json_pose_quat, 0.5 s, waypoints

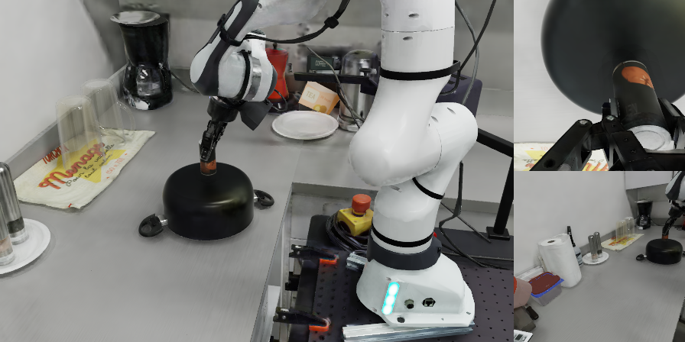R 458 -309 196, 33 -3 -94, 10 100 1, 41. Camera 112 862 834, 16 -85 -50, -98 -18 0
{"arm": {"position": [0.458, -0.309, 0.196], "rotation": [0.167, 0.049, 0.985, -0.005], "gripper": 0.041}}

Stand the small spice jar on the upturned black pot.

{"arm": {"position": [0.464, -0.311, 0.194], "rotation": [0.173, 0.046, 0.984, -0.006], "gripper": 0.000}}
